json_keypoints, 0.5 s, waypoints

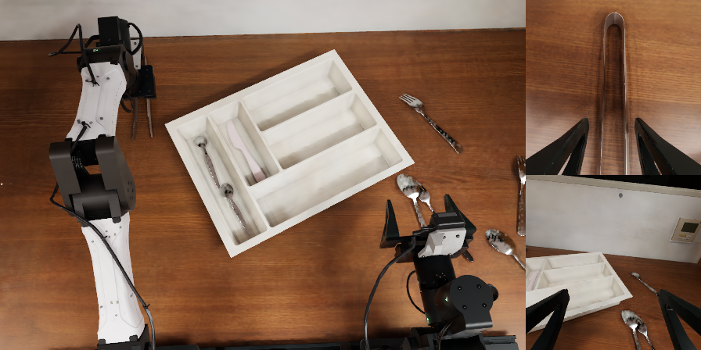R 243 -238 196, 100 4 -8, 4 -99 10, 94. L 594 300 24, 36 3 -93, 8 -100 0, 49. Camera 27 35 894, 37 -2 -93, -3 -100 0
{"right": {"points": [123.3, -242.1, 205.2, 240.4, -181.3, 189.7, 245.4, -294.3, 201.6]}, "left": {"points": [550.9, 296.9, 136.3, 597.0, 265.9, 24.5, 591.5, 334.6, 24.5]}}

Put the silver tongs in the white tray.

{"right": {"points": [123.3, -242.2, 205.2, 240.4, -181.3, 189.9, 245.4, -294.4, 201.8]}, "left": {"points": [555.6, 294.9, 128.5, 603.4, 263.5, 17.3, 597.7, 333.5, 17.3]}}
